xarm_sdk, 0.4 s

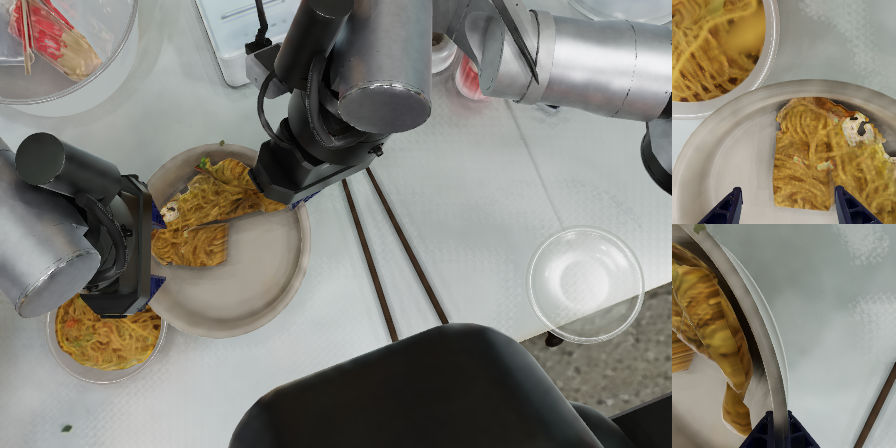R 333 -41 128, -5 36 -93, 16 -92 -36, 7. L 331 101 137, 2 -16 -99, 93 -35 7, 49. Camera 137 -8 1063, 17 -6 -98, -36 -93 0
right.set_servo_cartesian([333.0, -41.3, 128.3, -158.7, -0.8, 9.5])
right.set_gripper_position(58)
left.set_servo_cartesian([330.8, 101.2, 137.2, 175.7, 7.9, 68.6])
left.set_gripper_position(400)

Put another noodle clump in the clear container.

right.set_gripper_position(0)
left.set_servo_cartesian([347.6, 61.7, 144.5, 173.7, 11.8, 67.6])
left.set_gripper_position(404)
